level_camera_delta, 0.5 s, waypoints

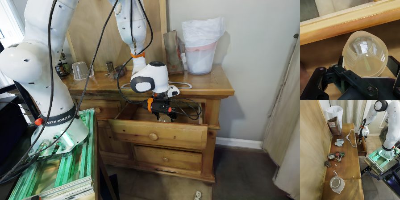R 32 502 680, 5 99 10, -87 0 49, 83. Camera 347, -5 46 88, 99 11 0

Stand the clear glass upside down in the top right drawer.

R506505502500499499460
